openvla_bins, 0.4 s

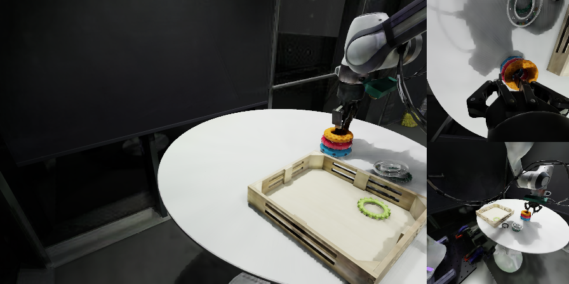R 439 -41 802, 5 88 47, -80 32 -51, 38. Camera 436, -5 -88 -47

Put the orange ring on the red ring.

128 121 124 128 128 128 113
